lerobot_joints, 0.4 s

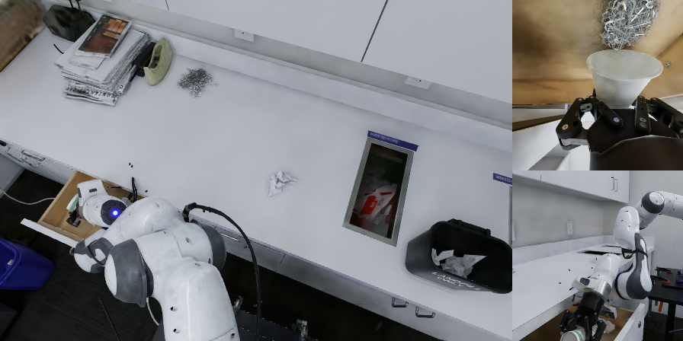R joints 34 78 33 -87 -28 197 -27, 325 735 -89, 4 76 -65, -100 7 1, 69. Camera 220 33 867, 41 15 -90, 33 -95 -1
{"j1.pos": 33.6, "j2.pos": 77.6, "j3.pos": 32.7, "j4.pos": -87.0, "j5.pos": -27.6, "j6.pos": 197.2, "j7.pos": -27.0, "grip.pos": 79}

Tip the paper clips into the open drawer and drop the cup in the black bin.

{"j1.pos": 40.4, "j2.pos": 60.1, "j3.pos": 25.9, "j4.pos": -93.0, "j5.pos": -20.1, "j6.pos": 179.3, "j7.pos": -20.7, "grip.pos": 78}
